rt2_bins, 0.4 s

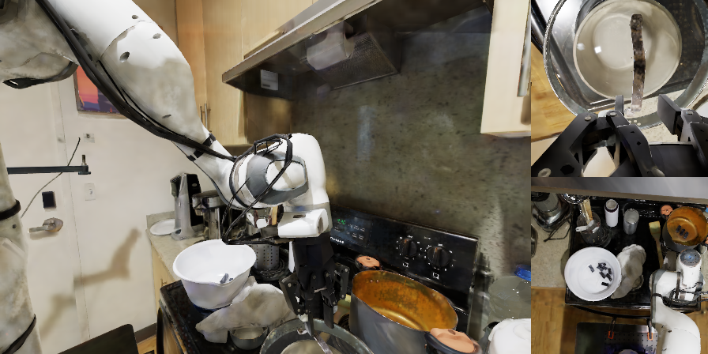R 433 -255 188, -10 -20 -97, 95 -32 -3, 34. Camera 134 -459 502, 64 76 -13, 76 -65 -1

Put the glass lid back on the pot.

0 128 128 117 129 127 129 147
